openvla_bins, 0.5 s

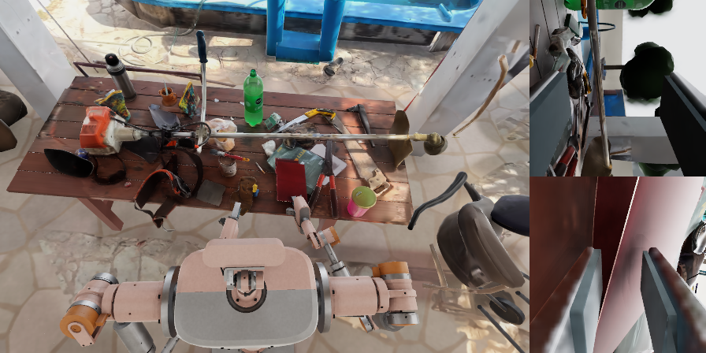R 136 111 1427, -19 -48 86, -8 -86 -50, 18. L -110 129 1267, 23 -85 47, 3 -48 -88, 42. Camera 1316, 2 -51 -86

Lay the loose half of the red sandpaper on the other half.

129 132 122 128 128 128 60 128 128 128 128 128 128 139
